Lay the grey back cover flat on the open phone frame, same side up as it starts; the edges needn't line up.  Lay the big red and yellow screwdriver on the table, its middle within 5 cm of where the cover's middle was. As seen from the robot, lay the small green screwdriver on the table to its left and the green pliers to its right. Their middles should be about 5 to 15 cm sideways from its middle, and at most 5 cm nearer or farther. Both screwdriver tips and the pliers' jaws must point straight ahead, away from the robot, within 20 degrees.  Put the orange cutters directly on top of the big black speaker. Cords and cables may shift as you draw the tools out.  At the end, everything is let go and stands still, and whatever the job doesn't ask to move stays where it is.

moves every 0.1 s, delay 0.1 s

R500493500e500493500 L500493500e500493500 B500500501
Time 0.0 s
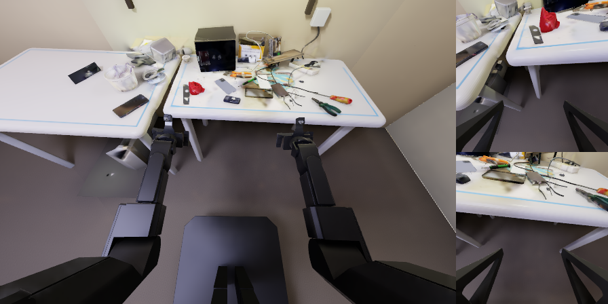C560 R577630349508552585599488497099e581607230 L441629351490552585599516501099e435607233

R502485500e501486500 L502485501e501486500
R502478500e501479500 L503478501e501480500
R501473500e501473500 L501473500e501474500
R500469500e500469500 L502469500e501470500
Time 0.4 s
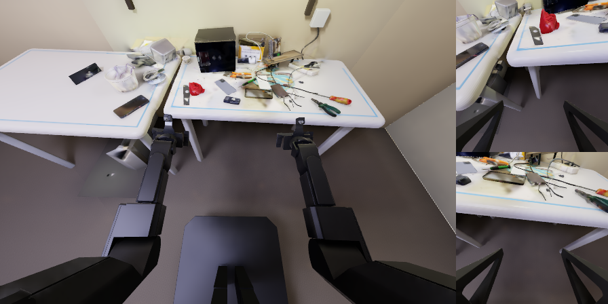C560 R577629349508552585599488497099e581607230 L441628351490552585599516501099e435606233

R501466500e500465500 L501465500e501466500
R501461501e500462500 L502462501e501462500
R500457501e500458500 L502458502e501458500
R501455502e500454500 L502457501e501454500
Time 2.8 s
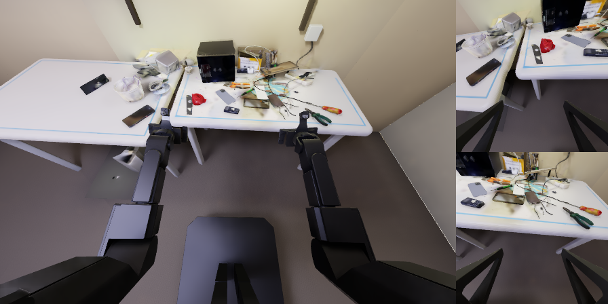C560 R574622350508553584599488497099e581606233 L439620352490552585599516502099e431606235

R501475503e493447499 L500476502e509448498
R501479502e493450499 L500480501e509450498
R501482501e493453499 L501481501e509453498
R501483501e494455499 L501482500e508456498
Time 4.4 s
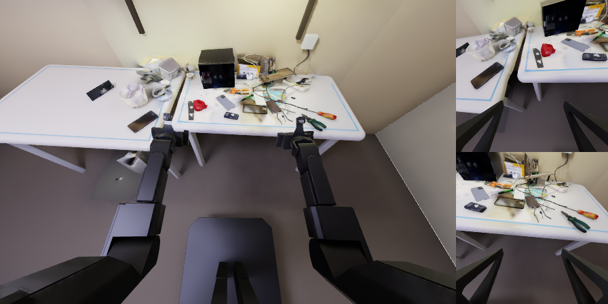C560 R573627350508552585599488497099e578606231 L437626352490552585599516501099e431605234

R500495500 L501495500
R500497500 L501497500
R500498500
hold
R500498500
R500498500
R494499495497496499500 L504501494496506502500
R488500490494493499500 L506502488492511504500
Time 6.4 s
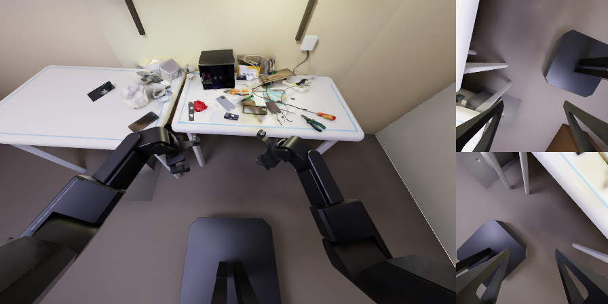C560 R537635319473592528565497576075e591604239 L458633315516598508520504402099e401587251

R463500467501477494493e510493510 L515502447509536508500
R468501468501477493495 L524504442508537506500
R471497477502481495494 L522501449508534505500e491493493
R473497480503483495500 L517499456507530504500e491492497
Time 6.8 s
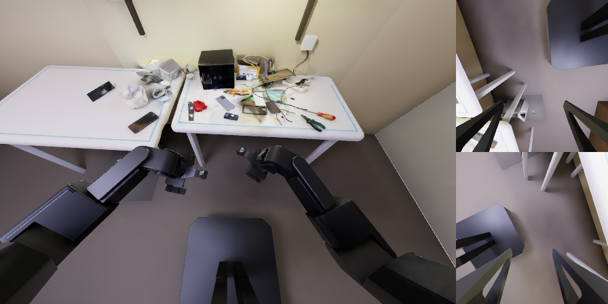C560 R524637306473594519540493591067e591603242 L465636295511598515470518406099e397584249

R477497485502487497500e501495515 L508498466505522504500
R478495488501489499500e502494517 L509498475503515502500
R489495494502493499500 L504500484501508501500
R498497498 L501499493
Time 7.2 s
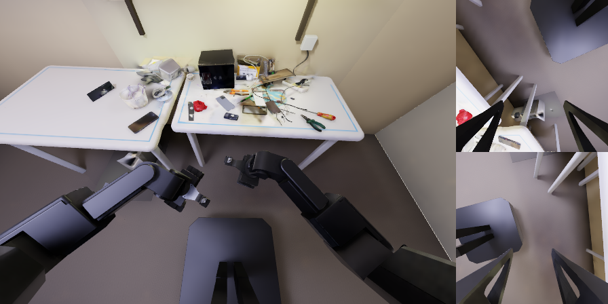C560 R517637302474595517528490595065e591602246 L468635286511598518449521416099e396583248

R501498498 L498500497
R501498498 L498500497
R501498498 L497500497
R502499499 L498500497
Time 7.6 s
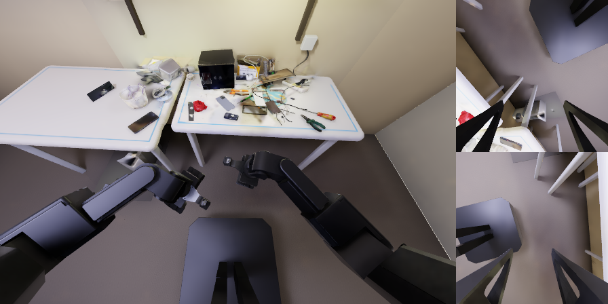C560 R517636302474595518527490596065e591602246 L469635286512598518448522417099e396583248

L497500498
L497500499
L498500499
hold
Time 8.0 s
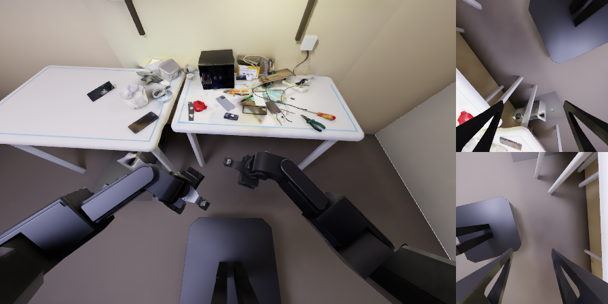C560 R517636301474595518526489596065e591602246 L468635285511598518448521417099e395583248

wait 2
B505499500
B510499500
B515498500
B519498500
B520498500
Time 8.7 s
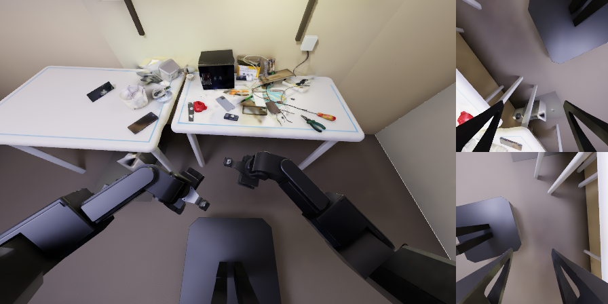C560 R517636303474595518526489596065e591602247 L468635286511598518448521417099e395583249

B521498500
B520497500
B520497500
B520497500
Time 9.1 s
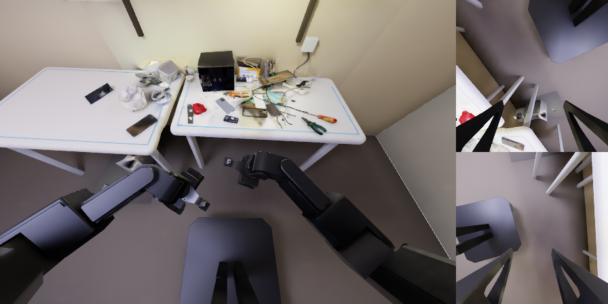C559 R516635305474595518525489596065e591601250 L467634288511598518449521417099e395582250

B521497500
B521497500
B521497500
B521497500
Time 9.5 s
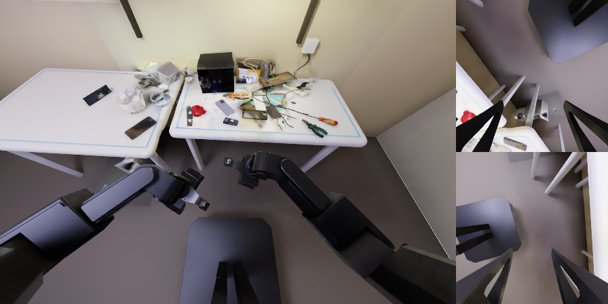C560 R514635301474595518526489596065e588601246 L465634284511598518448521417099e392582246

B520498500
B520498500
B520498500
B520497500
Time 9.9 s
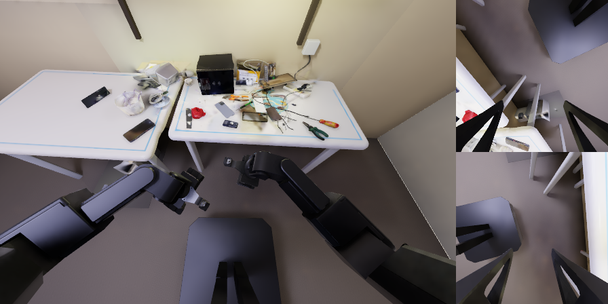C560 R513636302474595518525489596065e588602247 L464635285511598518449521417099e392583247

B521497500
B521497500
B521497500
B521497500
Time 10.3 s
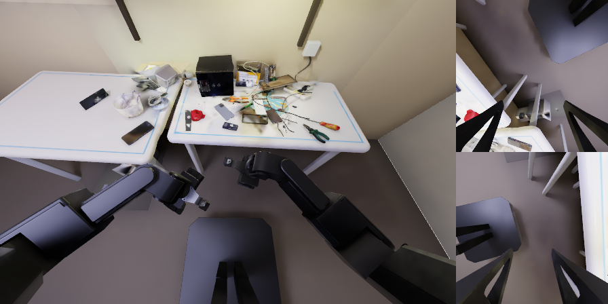C560 R515634303474595517524489596065e590600249 L466633285511598518450521416099e394581247

B521497500
B520497500
B520497500
B520497500
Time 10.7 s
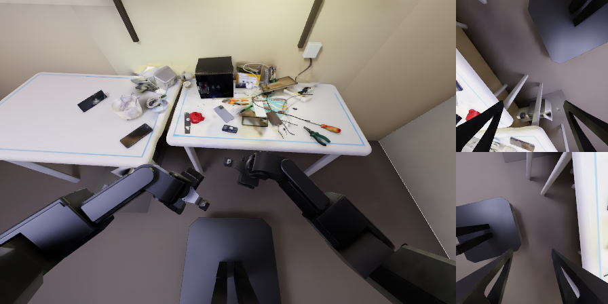C560 R512638305474595517525489596065e587603250 L463637287511598518449521416099e391584249

B520498500
B521498500
B521498500
B521497500
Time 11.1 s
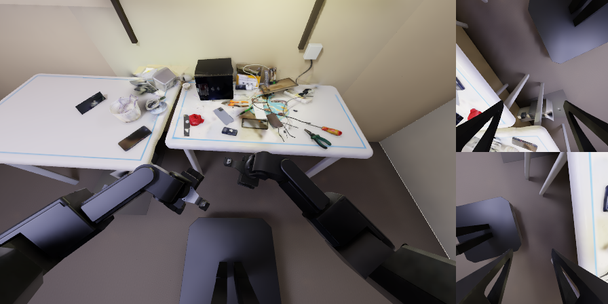C559 R518635304474595517525489596065e593601250 L469634287511598518449521416099e397582248

B521497500
B520497500
B520497500
B520497500
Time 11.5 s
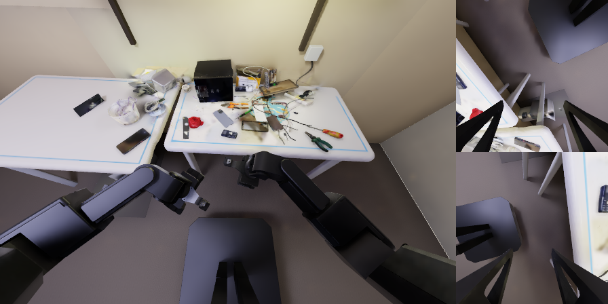C560 R513636302474595517525489596065e588601248 L464635285511598518449521416099e392582247

B520497500
B521497500
B521497500
B521497500
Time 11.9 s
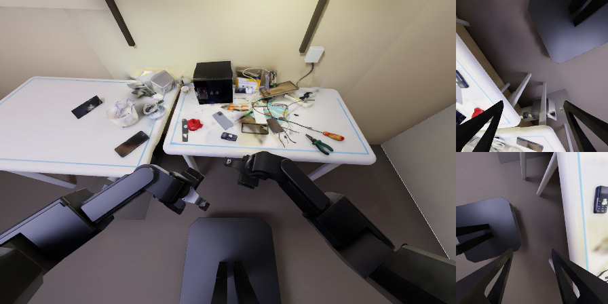C560 R515636299474595518525489596065e590601245 L466635282511598518449521417099e394582244

B521497500
B520498500
B520498500
B520498500
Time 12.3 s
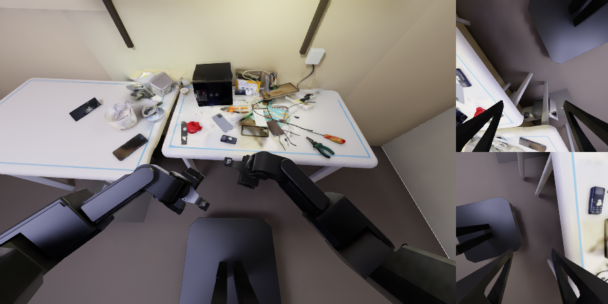C560 R516635305475595518527489596065e590600249 L467634288511598518448521417099e394581252

B520497500
B521497500
B521497500
B521497500
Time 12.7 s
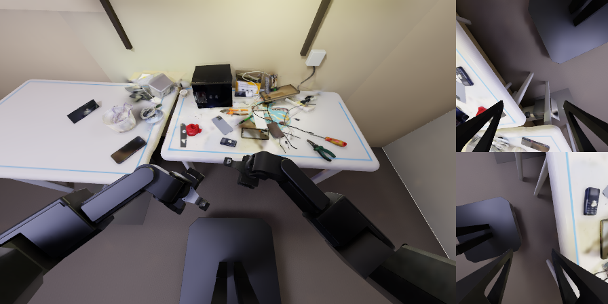C560 R517635305474595518526489596065e591600250 L467634288511598518449521417099e395581250

B521497500
B520497500
B520497500
B520497500
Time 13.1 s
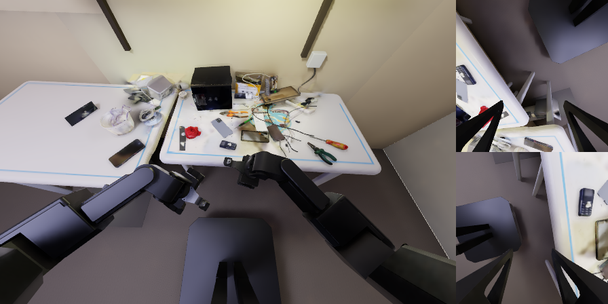C560 R518635299474595518525489596065e592600245 L468634282511598518449521417099e396581245

B520498500
B521498500
B521498500
B521497500
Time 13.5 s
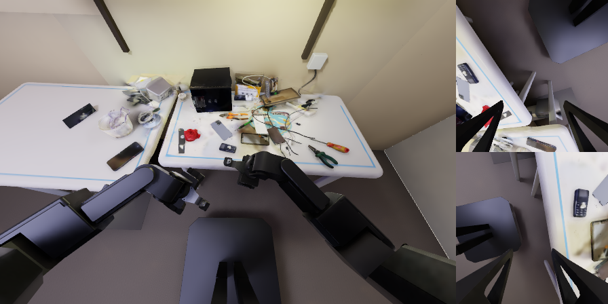C560 R514635302474595517524489596065e589600248 L465634284511598518450521416099e393581245

B521497500
B521497500
B520497500
B520497500
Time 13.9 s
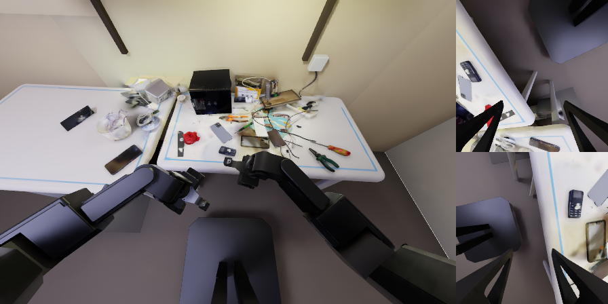C560 R518633305474595518526489596065e593598251 L469632289511598518449521417099e397579251

B520497500
B520497500
B521497500
B521497500
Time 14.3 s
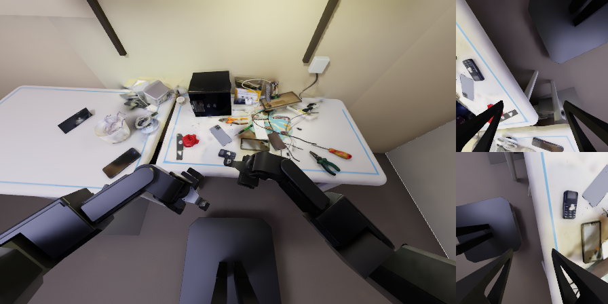C560 R515635301474595518525489596065e590601247 L466634284511598518449521417099e394582246

B521498500
B521498500
B520498500
B520497500
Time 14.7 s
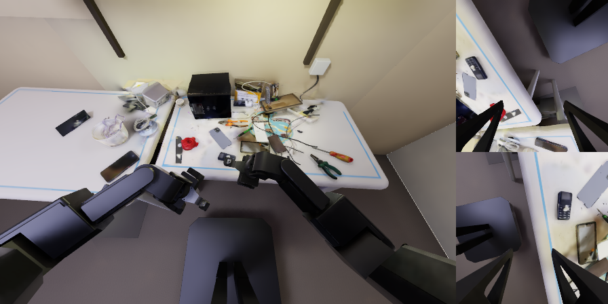C560 R516637302474595517525489596065e591602248 L467636285511598518449521417099e395583247

B520497500
B520497500
B521497500
B521497500
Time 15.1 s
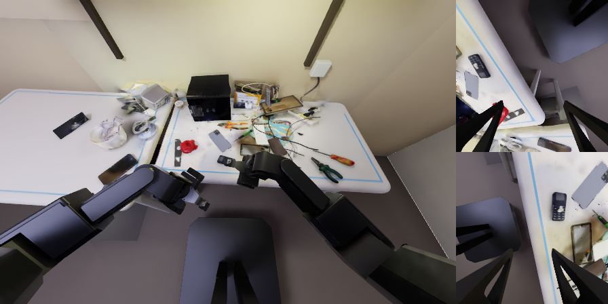C560 R516638301474595518526489596065e590603246 L467637284511598518448521417099e394584246

B521497500
B521497500
B520497500
B520497500
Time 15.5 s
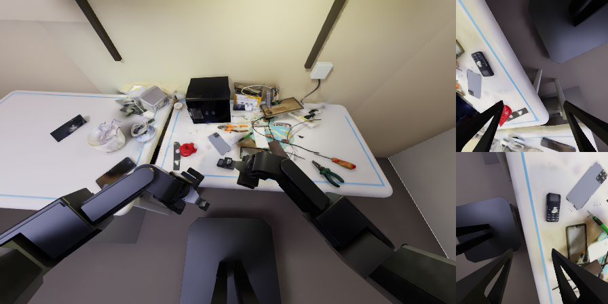C560 R517637301474595518526489596065e592602246 L468636284511598518448521417099e396583247

B520498500
B520498500
B521498500
B521497500
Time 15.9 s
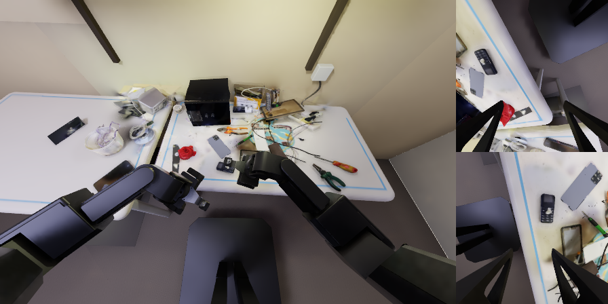C560 R516637302475595518527489596065e590602247 L467636286511598518448521417099e394583249

B521497500
B521497500
B520497500
B520497500
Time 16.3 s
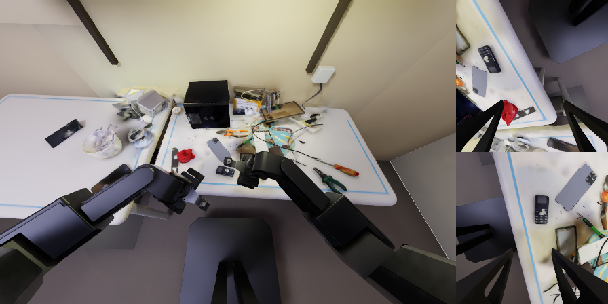C560 R512635299475595518526489596065e586600244 L463634283511598518448521417099e390581246

B520497500
B520497500
B521497500
B521497500
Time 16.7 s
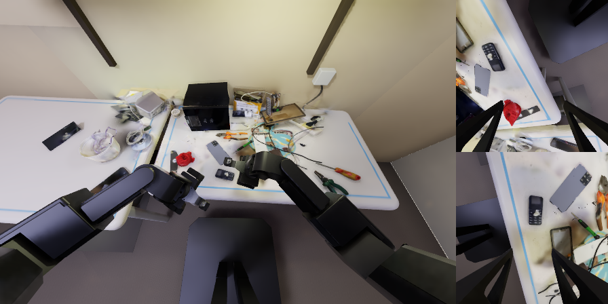C560 R520636305474595517525489596065e595602251 L471636288511598518449521416099e399583250

B521498500
B521498500
B520498500
B520497500
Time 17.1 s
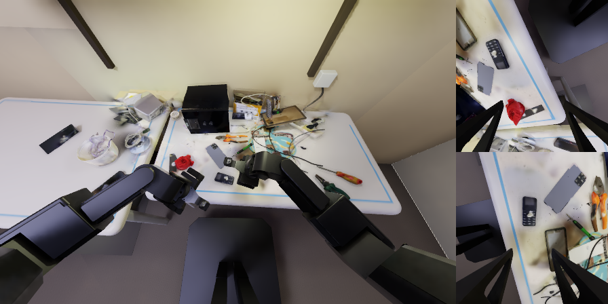C560 R516636300474595518526489596065e591602245 L467635283511598518448521417099e395583246

B520497500
B520497500
B521497500
B521497500
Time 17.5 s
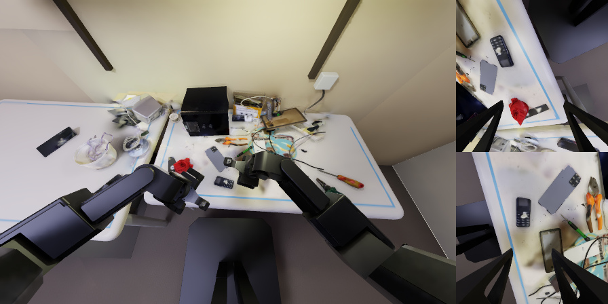C560 R518636304474595517525489596065e593602250 L469636287511598518449521416099e397583249

B521497500
B521497500
B521497500
B520497500
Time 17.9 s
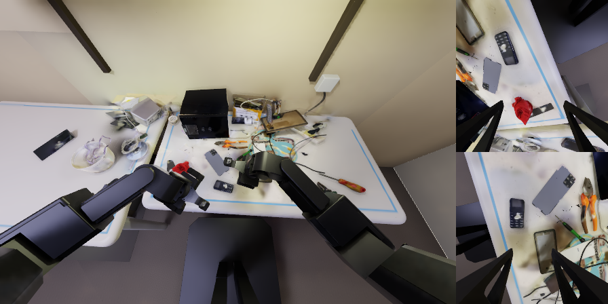C560 R516638301474595518526489596065e590604246 L467637284511598518449521417099e394585246

B520498500
B520498500
B520498500
B521497500
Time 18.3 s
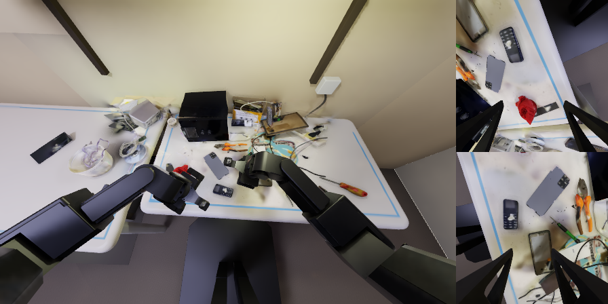C560 R515638300474595518525489596065e590603246 L466637283511598518449521417099e394584245

B521497500
B521497500
B521497500
B520497500
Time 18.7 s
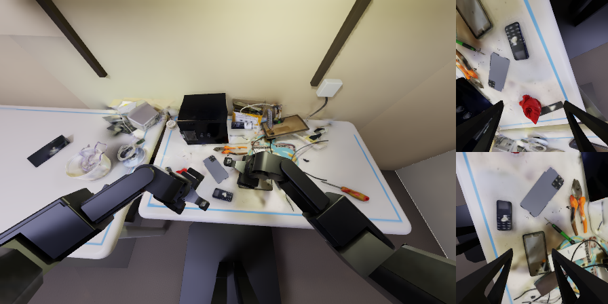C560 R521637304474595518526489596065e596603249 L472637287511598518449521417099e400584249

B520497500
B520497500
B520497500
B521498500
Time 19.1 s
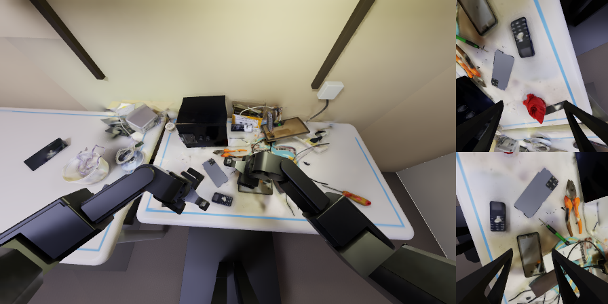C559 R514633301474595518526489596065e588598246 L465632284511598518449521417099e392579246

B521498500
B521498500
B521497500
B520497500
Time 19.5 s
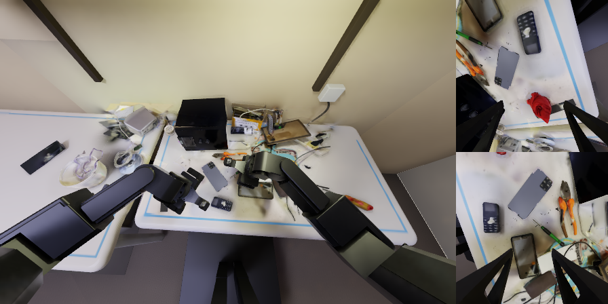C560 R516636301474595518526489596065e590602246 L467635284511598518448521417099e394583247

B520497500
B520497500
B520497500
B521497500
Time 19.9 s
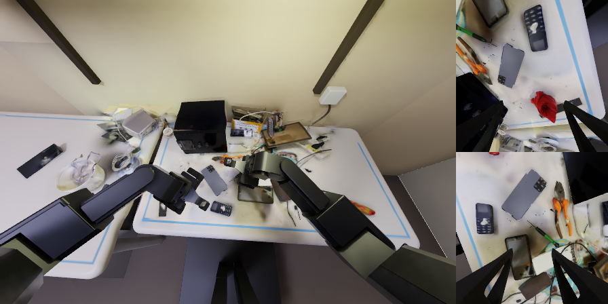C560 R515638304474595517525489596065e591603250 L466637286511598518450521416099e395584248

B521497500
B521497500
B521497500
B521498500
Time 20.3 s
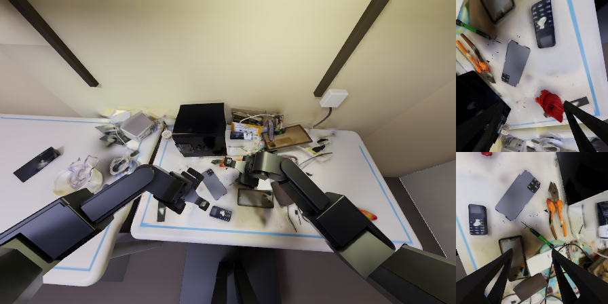C559 R518635304474595517524489596065e593600250 L469634286511598518450521416099e397581248

B520498500
B520498500
B520497500
B515497500
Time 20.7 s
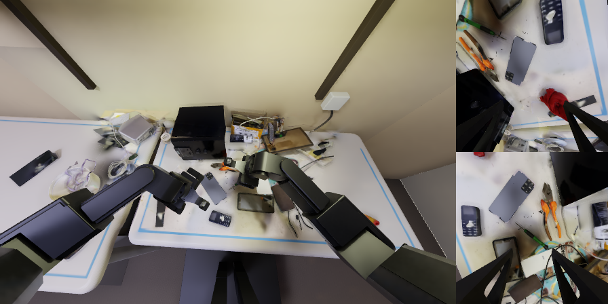C560 R516635302474595518526489596065e590601247 L467634285511598518449521417099e394582247

B511498500
B506498500
hold
hold
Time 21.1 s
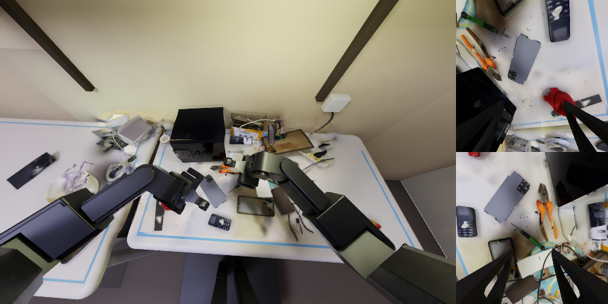C559 R513634302474595517525489596065e588599249 L464633285511598518449521417099e392580247

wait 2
R496506507499498500500
R493513513499496500500
R488525526498493499500
R483532532497491499500e484489544
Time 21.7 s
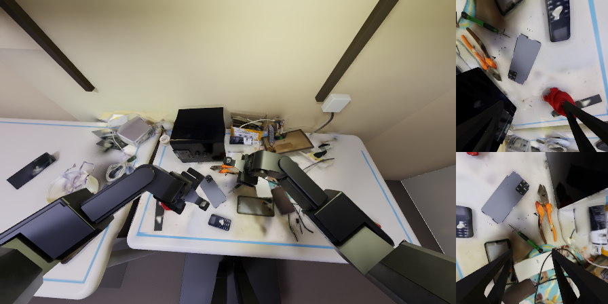C559 R512638307472595516519490598065e587598254 L464633285511598518449521417099e392580247

R481537534496492498500e478488547
R484540532497492497500
R488539519496495498500
R492535509496497497500
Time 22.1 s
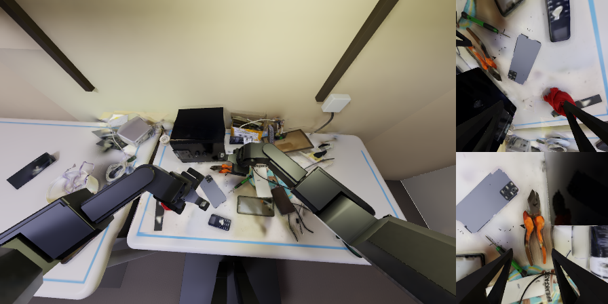C559 R505651319470595510509492599065e581594267 L464633285511598518449521417099e392580247

R496527503498499498500
R496519501
R496513501
R495512501
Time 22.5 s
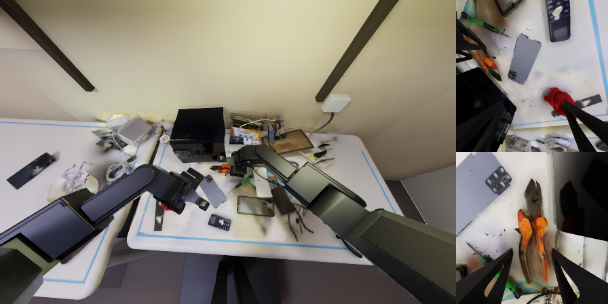C559 R505660319471595509508493599065e578593271 L464633285511598518449521417099e392580247

R495507502
R495501502
R495498502
R494498502
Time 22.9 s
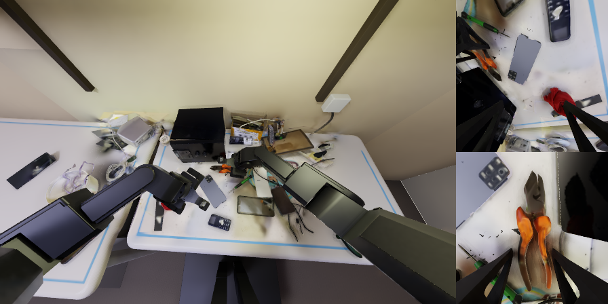C559 R505662319471595508508494600065e577593271 L464633285511598518449521417099e392580247

R494498502
R494498502
R496498502
hold
hold
